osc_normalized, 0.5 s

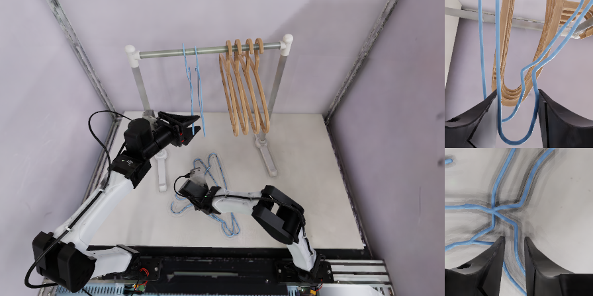R 264 80 18, 55 23 -80, 38 -92 0, 21. L 371 81 392, 80 -59 -11, 16 3 99, 39. Camera -116 -4 958, 57 0 -82, 1 -100 1

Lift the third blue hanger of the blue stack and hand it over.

[0.000, 0.000, 0.004, 0.000, 0.000, 0.000, 0.52, -0.005, 0.002, -0.018, 0.000, 0.000, 0.000, 1.00]
